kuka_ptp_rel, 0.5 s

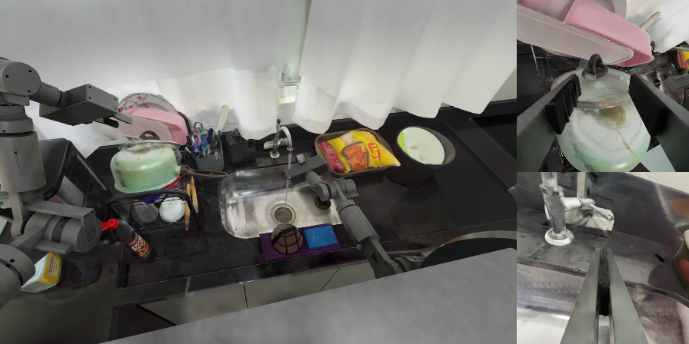R joints 112 -89 -69 -58 -16 12 -13, 753 -336 59, 92 -1 -40, 9 -97 23, 0. L joints 28 88 -80 -83 -18 113 -23, 713 274 403, 42 -41 -81, -26 -91 33, 46. Torso joints 294. Base. Head -11 52. Camera 61 -12 892, 61 -13 -78, -20 -98 0

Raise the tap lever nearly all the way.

R: PTP_REL {A1 7.78, A2 -6.38, A3 17.97, A4 12.16, A5 -16.35, A6 -12.93, A7 -2.04}
L: GRIP(46.2)
SET_base({forward 0.1, left 0.1, turn_left 0.12})
